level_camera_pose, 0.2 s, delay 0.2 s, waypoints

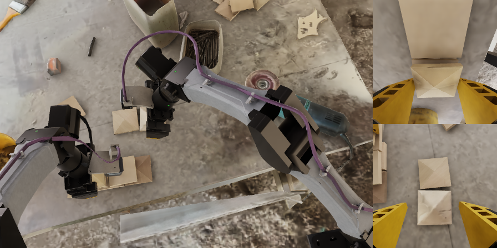R -187 818 387, -55 84 -3, -7 -1 100, 93. L -328 817 226, -1 100 1, 17 1 -99, 67. Camera 849, -10 91 40, 99 11 0
R453705347445584497493499600093 L418704306499600501517501401067

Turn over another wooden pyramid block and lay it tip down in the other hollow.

R454709348445584497495500600093 L418705307500600501516501401026
